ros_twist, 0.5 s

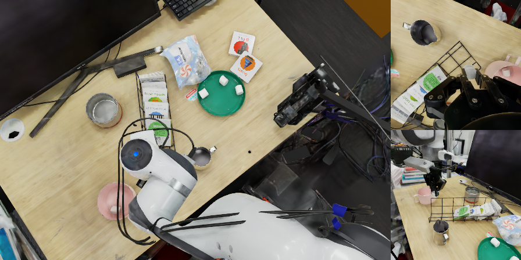R 468 69 166, -2 1 -100, -19 98 1, 25. Camera 327 44 1170, 14 -15 -98, -71 -71 1

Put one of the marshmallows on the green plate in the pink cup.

twist: {linear: {x: 0.005, y: 0.119, z: 0.000}, angular: {x: 0.00, y: -0.01, z: 0.07}}
gripper: {position: 0.024}
